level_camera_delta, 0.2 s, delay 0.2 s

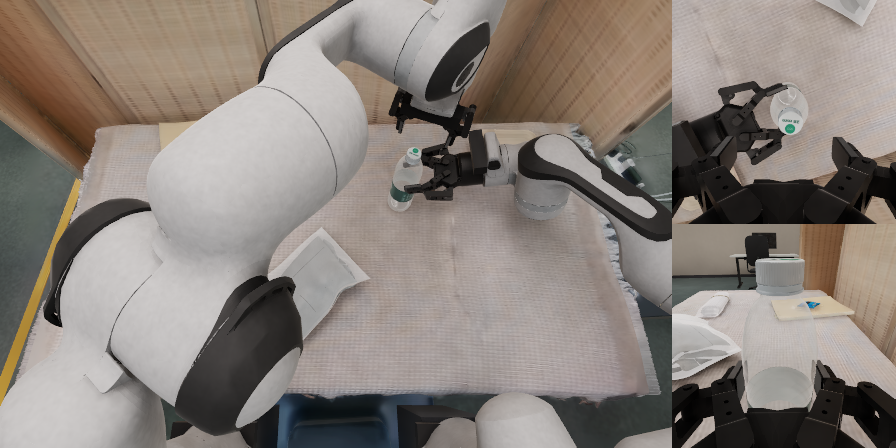R 159 741 431, -97 26 2, 2 0 100, 56. L 161 590 434, 0 100 0, -93 0 37, 84. Camera 873, -1 92 39, 100 2 0

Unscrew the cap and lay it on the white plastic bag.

R500500500500500500460 L494525499500500500485
